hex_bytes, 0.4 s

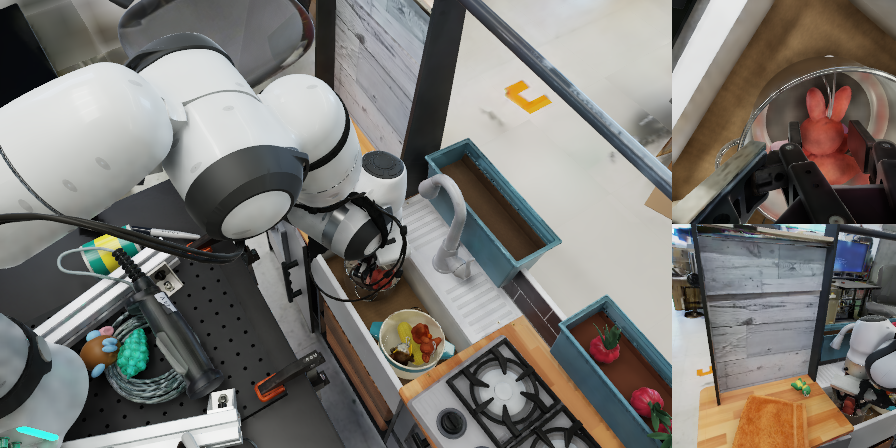R 69 1032 519, -1 100 -4, 41 5 91, 40. Camera 1080, 0 85 52, 100 0 0

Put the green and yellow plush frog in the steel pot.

90397C4697736D442928C
